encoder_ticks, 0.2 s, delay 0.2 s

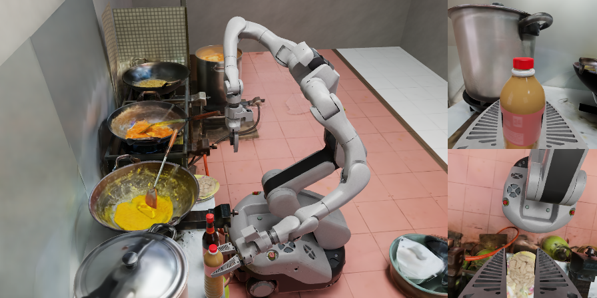R joints 70 -41 -136 -135 -8 11 56, 305 -105 244, -1 0 -100, -15 99 0, 59. L joints 87 32 -26 -93 -41 -5 -8, 480 602 199, 94 21 -25, 22 -98 1, 81. Camera 534 1568 1382, -9 -82 -56, -99 11 0
2847,1587,499,512,1963,2177,2683,59,3041,2408,1756,991,1584,1995,1953,81

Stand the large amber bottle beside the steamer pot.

2847,1587,499,512,1963,2177,2683,60,3033,2388,1766,1003,1598,1982,1974,40
